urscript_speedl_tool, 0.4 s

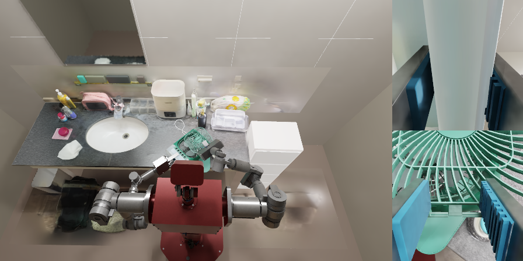R 53 1196 614, -24 80 55, 81 -15 57, 35. L -132 1273 587, 80 2 60, 2 -100 0, 25. Camera 1434, 0 85 53, 100 0 0

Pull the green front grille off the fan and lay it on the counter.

speedl(in_tool([-0.014, 0.200, -0.132, -0.22, -0.06, 0.53]), a=5) # right
rq_move(115) # right
speedl(in_tool([0.000, 0.000, 0.000, 0.00, 0.00, 0.00]), a=5) # left
rq_move(255) # left
